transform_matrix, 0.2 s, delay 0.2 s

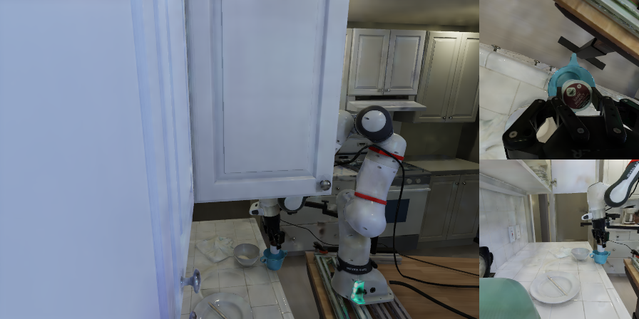R 285 -137 113, -16 -8 -98, -51 86 1, 50. Camera 411 880 770, 3 -97 -25, -100 -3 0
matrix: -0.844 -0.512 -0.161 0.285 -0.505 0.859 -0.084 -0.137 0.182 0.010 -0.983 0.113; gripper: 0.050

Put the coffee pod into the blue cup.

matrix: -0.847 -0.511 -0.149 0.286 -0.504 0.860 -0.086 -0.135 0.172 0.002 -0.985 0.075; gripper: 0.010
